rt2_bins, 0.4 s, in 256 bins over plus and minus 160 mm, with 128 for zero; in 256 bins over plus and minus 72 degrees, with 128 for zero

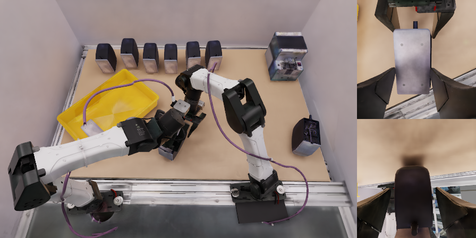R 251 -29 61, -43 25 -87, -54 -84 2, 79. L 192 12 147, 55 -32 -77, -54 -84 -3, 60. Camera -117 -5 842, 47 -2 -88, -6 -100 -1

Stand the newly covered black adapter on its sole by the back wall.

0 128 129 129 128 128 128 30 128 128 128 128 128 128 138
